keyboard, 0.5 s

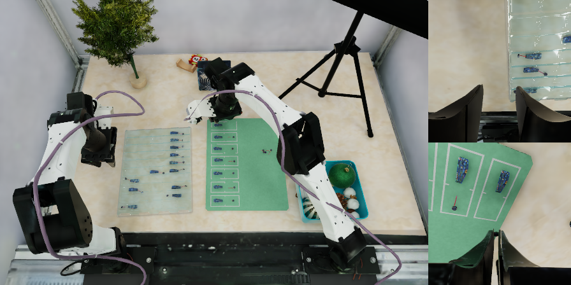R 25 894 595, -21 97 11, -35 -18 92, 5. L -335 847 413, 1 97 24, 100 -1 -1, 40. Camera 959, -2 87 49, 100 2 0

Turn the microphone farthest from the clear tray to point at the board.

R> d2 s4 k2 e20 j3 x5 L> x1
